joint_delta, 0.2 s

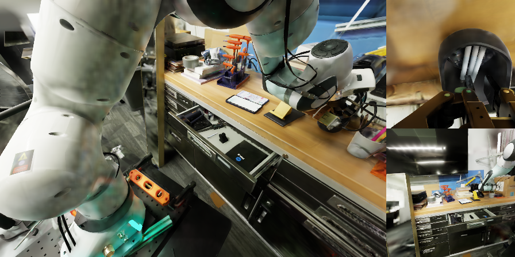R joints -29 36 -1 -102 2 180 -2, 703 -407 64, 56 -33 -76, 51 86 0, 16. Camera -12 -297 429, 59 48 -65, 62 -79 -3

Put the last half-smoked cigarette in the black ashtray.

R500477500479500498500501
